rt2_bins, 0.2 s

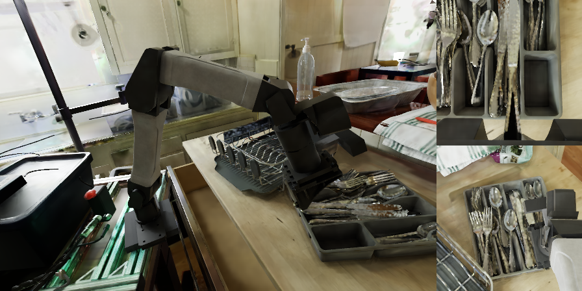R 336 -237 101, 37 -14 -92, -38 -92 -1, 21. Camera 51 -532 444, 30 85 -43, 92 -38 -11

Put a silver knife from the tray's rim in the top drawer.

0 128 127 129 127 127 128 255
